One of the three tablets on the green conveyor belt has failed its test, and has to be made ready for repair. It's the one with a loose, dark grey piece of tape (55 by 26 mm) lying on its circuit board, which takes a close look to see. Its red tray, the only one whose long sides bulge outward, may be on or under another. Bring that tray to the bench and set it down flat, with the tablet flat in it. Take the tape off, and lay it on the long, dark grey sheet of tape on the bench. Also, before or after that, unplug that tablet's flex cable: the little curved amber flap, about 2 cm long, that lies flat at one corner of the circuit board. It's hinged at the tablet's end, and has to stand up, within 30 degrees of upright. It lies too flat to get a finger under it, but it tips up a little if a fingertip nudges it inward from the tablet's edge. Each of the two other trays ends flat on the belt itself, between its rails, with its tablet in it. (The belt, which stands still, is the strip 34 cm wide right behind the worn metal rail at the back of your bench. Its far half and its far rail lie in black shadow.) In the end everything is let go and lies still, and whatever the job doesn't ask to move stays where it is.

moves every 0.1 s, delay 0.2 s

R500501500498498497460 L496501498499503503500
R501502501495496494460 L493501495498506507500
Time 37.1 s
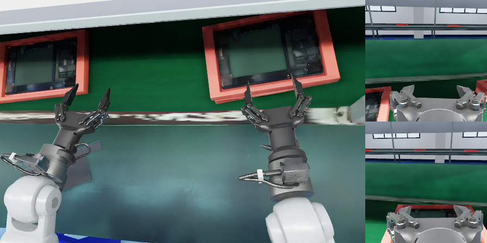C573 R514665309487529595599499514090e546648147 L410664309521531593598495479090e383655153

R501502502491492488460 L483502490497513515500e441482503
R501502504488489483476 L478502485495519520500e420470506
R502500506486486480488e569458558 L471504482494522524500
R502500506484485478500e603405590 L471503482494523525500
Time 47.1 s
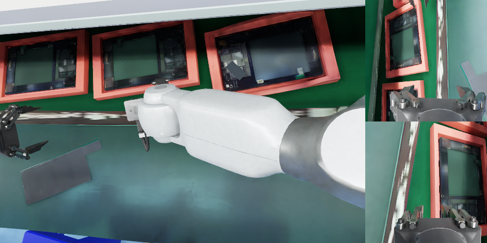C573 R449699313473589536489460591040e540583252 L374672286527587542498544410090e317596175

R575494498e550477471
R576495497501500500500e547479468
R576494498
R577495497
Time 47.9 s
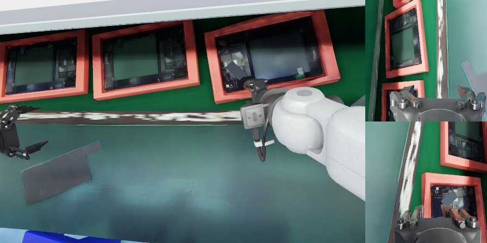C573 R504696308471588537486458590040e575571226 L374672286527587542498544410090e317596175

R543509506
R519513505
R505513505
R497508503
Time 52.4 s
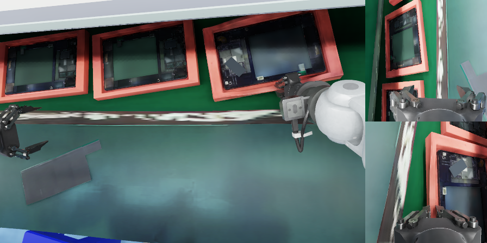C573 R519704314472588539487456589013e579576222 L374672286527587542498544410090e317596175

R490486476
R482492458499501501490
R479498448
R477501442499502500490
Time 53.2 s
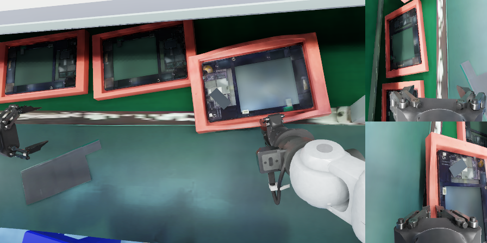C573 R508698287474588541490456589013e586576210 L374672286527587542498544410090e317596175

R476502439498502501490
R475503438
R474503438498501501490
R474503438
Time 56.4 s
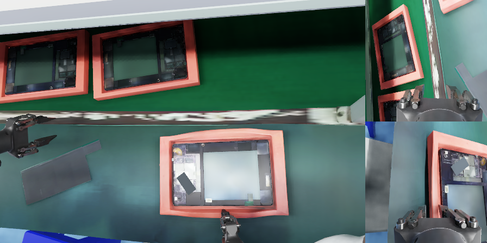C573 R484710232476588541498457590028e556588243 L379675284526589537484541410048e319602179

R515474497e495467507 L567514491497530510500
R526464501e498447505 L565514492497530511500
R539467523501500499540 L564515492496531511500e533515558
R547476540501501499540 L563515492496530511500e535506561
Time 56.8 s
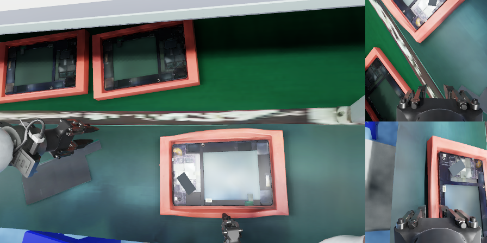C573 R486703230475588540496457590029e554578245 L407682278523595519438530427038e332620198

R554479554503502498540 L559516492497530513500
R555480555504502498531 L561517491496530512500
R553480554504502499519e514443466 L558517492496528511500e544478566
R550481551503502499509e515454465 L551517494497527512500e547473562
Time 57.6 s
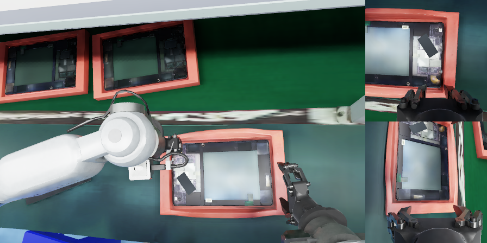C573 R519690255475588540495458591089e562535228 L452696270500600501400500494038e367619240

R508493512502503501500 L495507504
R504495509502503501500 L497503501
R502496505
R502496505
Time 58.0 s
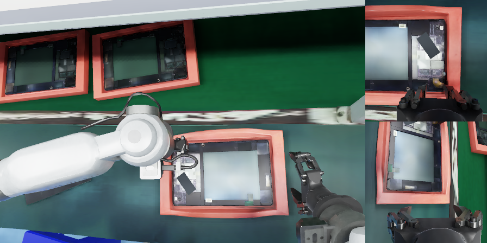C573 R524688260476588540495457590089e567532221 L453701270499600500400499496038e370616244

R502496505
R502497505
R501498503
R501498502
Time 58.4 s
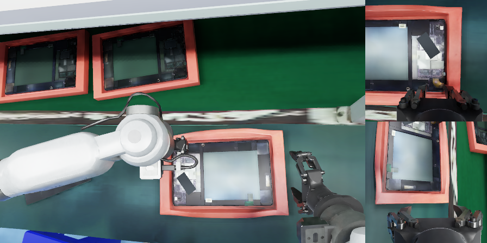C573 R524687260476588541496457590089e567532221 L453701270499600500400499496038e370616244

hold
hold
hold
hold
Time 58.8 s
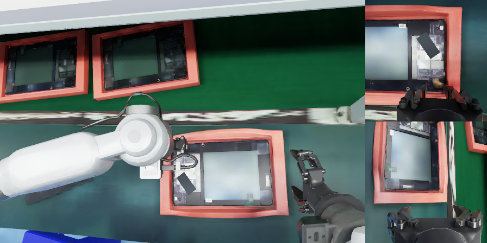C573 R525687261476588542497456590089e566532221 L453701270499600500400499496038e369616244

L499502501500500499500
L499505502500500497500
L498507503500501497500e492487504
L498505502e496483508
L497503503
L499506501
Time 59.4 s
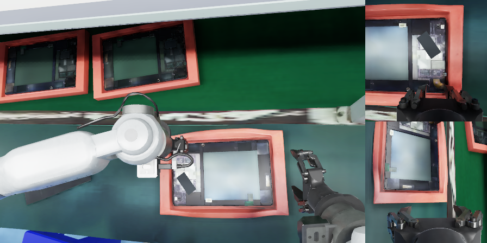C573 R525687261476588542497456590089e566532221 L453703271503600499400503496038e368614244

L500507499
L501506499e502490506
L502506499e502487508
L500504501
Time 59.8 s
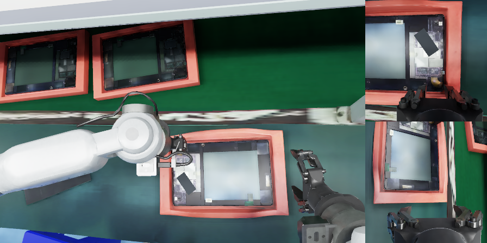C573 R525687261476588542497456590089e566532221 L452705272502600500400502496038e367612245

L500504500
L502504499
L502505499
L501505499e502493504
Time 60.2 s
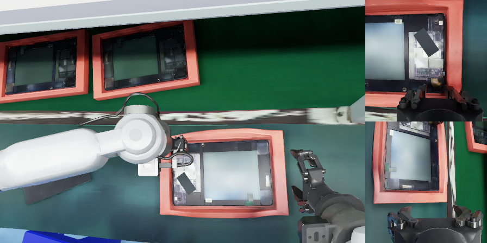C573 R525687261476588542497456590089e566532221 L452707272502600500400502496038e368609247

L500500500
L500500500
hold
hold
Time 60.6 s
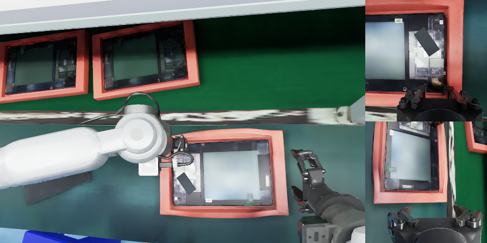C573 R525687261476588542497456590089e566532221 L453707272502600500400502496038e368607248

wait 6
L502501498500500499500
L503500497500500498500
L504499497500500492500
L504499497501500488500
L504499497501500488500
L505499497500501489500
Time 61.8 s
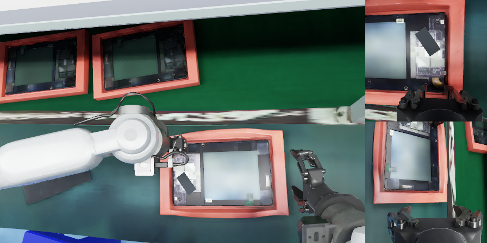C573 R525687261476588542497456590089e566532221 L453707272509600500401509496038e365607247

L505499497500500494500
L504500496
L503501495499501507500
L501501494498501515500
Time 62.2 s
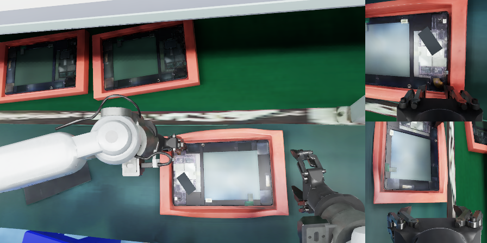C573 R525687261476588542497456590089e566532221 L454706272520598501402520495038e360607243

L499500494498501516488
L496500497499500513488
L494499500500500507492
L495498500e501487506
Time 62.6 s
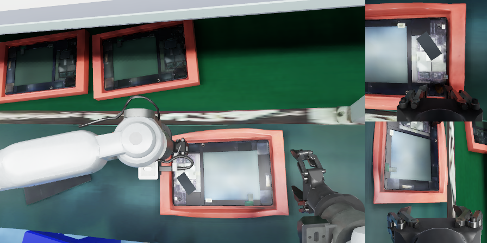C573 R525687261476588542497456590089e566532221 L453707270502600499400502496031e368607248

L495495500e497484506
L496493501
L496493499
L495492498
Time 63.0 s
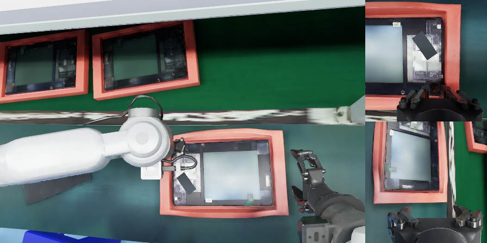C573 R525687261476588542497456590089e566532221 L451706270498600500400498496026e371604251

L495492499e495486503
L495492499e496484504
L494494501
L495496499
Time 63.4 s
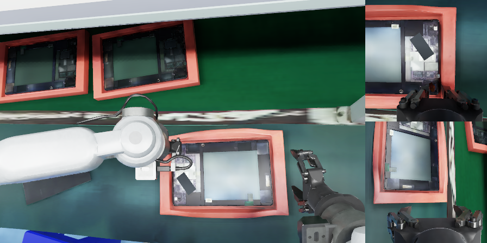C573 R525687261476588542497456590089e566532221 L449703270498600499400498496026e369600251

L496497499
L498497498
L499496499e499489503
L500494499e500488504
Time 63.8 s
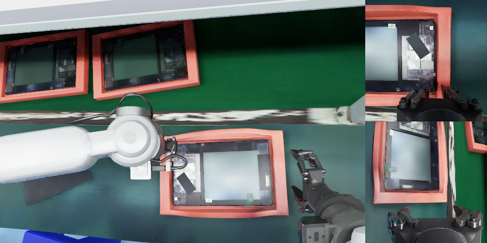C573 R525687261476588542497456590089e566532221 L447702270498600500400498496026e367598251

L502488501
L505484499
L505488500
L504494500
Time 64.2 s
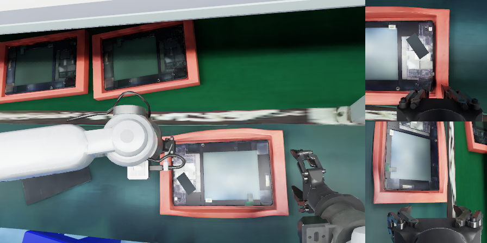C573 R525687261476588542497456590089e566532221 L447699270498600499400498496026e367595252

L501498498
L501499498
hold
hold
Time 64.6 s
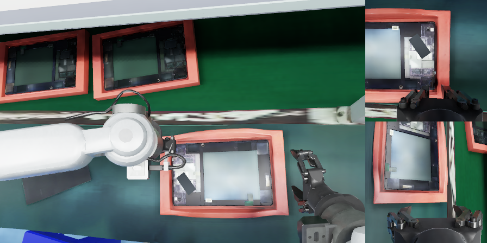C573 R525687261476588542497456590089e566532221 L448697270498600500400498496026e367594252

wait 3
L502500495499496499518
L505501491498492499518
L510502480495484498513
L514503471493477497500
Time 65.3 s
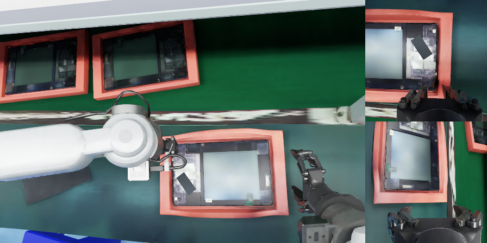C573 R525687261476588542497456590089e566532221 L449697268499600499400499492036e367594252

L517504466493474497500e503510498
L517505465492473497500e502510497
L515505471494478498500
L512506476495483498500
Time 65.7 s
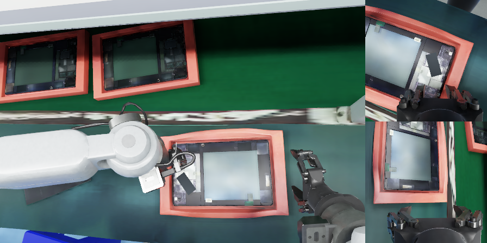C573 R525687261476588542497456590089e566532221 L453698258503600491407500463044e367598251

L508508486497490498500
L503510494499496499500
L501507499
L500504501
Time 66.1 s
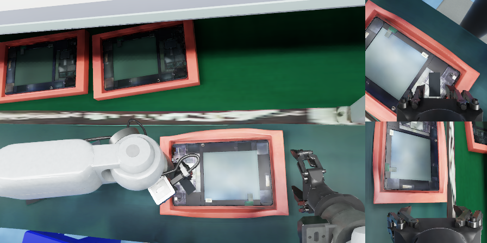C573 R525687261476588542497456590089e566532221 L458700248509599485419498441044e368603249

L500502501
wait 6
L499503501
L499505501
L500507500
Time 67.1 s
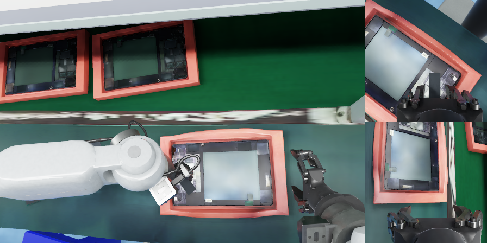C573 R525687261476588542497456590089e566532221 L459702248509598485420498440044e368604249

L500507500
L500507500
L500506500
L500506500
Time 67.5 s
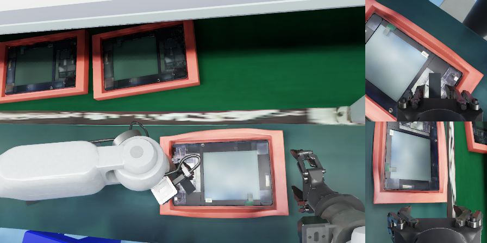C573 R525687261476588542497456590089e566532221 L458704248509599485420498440044e368606249

L500505500
L499505500
L500505500
L500505500
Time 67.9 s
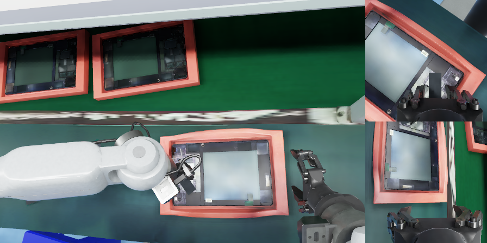C573 R525687261476588542497456590089e566532221 L458707248509599485420498440044e368607248

L500500500
L500500500
L500500500
L499499500
L499498500
L499498500
L499499499
L499500500
L499500500500500500469
L499500500500500500469
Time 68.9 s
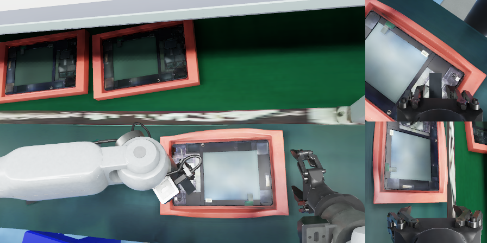C573 R525687261476588542497456590089e566532221 L459707248509598485420498440045e369607248

L500500500500500500479
L500500500500500500491
L500500500500500500491
L500500500500500500491
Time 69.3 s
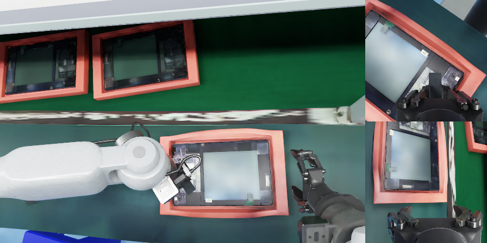C573 R525687261476588542497456590089e566532221 L458707248509599485420498440024e368606248

L500494500
L500488500
L500477500
L501468500
L502478501
L501492501
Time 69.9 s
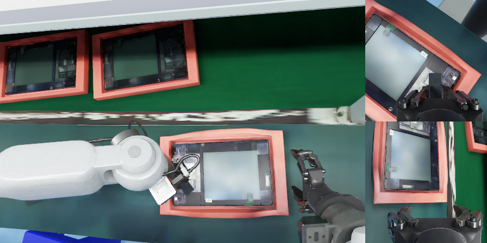C573 R525687261476588542497456590089e566532221 L458701248509599485420498440024e367604249

hold
hold
hold
hold
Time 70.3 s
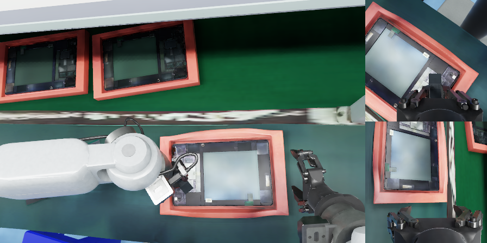C573 R525687261476588542497456590089e566532221 L458697249509599486420499440024e367602249

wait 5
L492499500
L483497500
L463494502
L448491503
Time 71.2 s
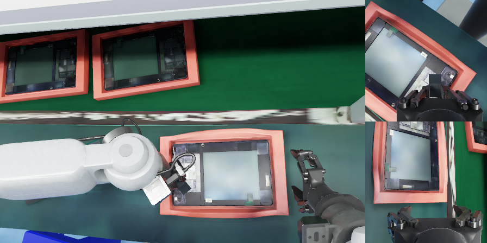C573 R525687261476588542497456590089e566532221 L456697248509598485420498440024e364601248

L436495504
L435499503
L433503502
L433505503
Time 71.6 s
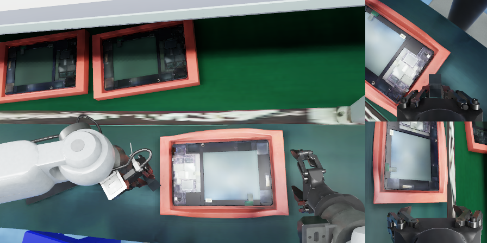C573 R525687261476588542497456590089e566532221 L438694250509598485420498440024e349596241

L432506503
L432506504
L432507505
L430507505
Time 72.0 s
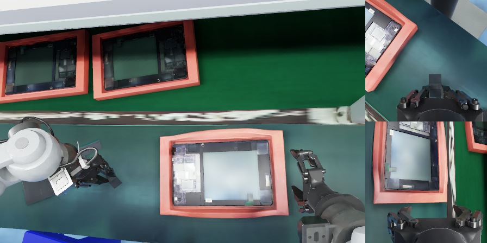C573 R525687261476588542497456590089e566532221 L406696251509598485420498440024e330588222

L430507505
L431507505
L439510505e491499472
L445513504e494502479
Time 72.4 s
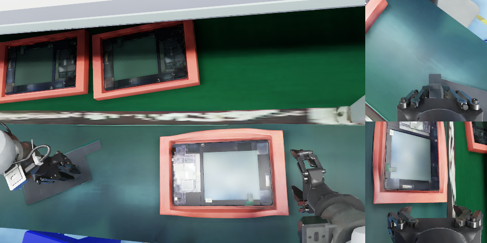C573 R525687261476588542497456590089e566532221 L379699253509598485420499441024e321584207

L467521503
L483527502
L496523500
L497517499
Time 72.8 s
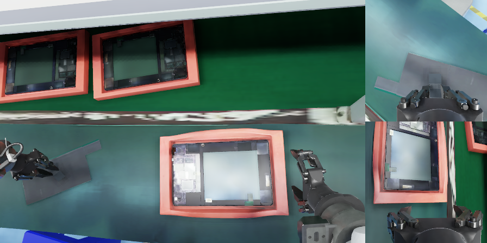C573 R525687261476588542497456590089e566532221 L361705256509599486420499439024e318584200

L499508500
L499504500
hold
hold
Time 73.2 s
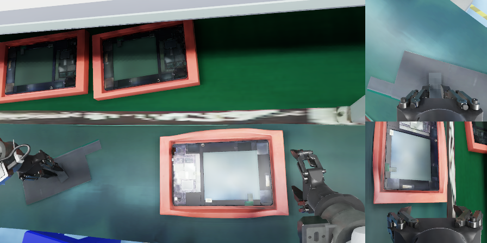C573 R525687261476588542497456590089e566532221 L361710255509598485420498440024e319586202

hold
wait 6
L500499500500500500519
L500499500500500500519
L500499500500500500514
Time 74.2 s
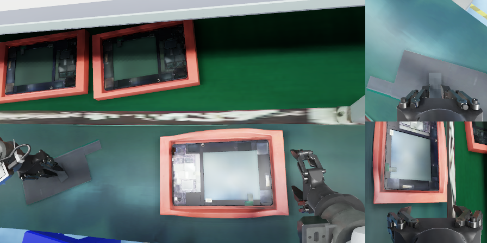C573 R525687261476588542497456590089e566532221 L360711256509599485420498440026e319586202

hold
L500493500500500500540
L500486500500500500540
L501472501500500500536
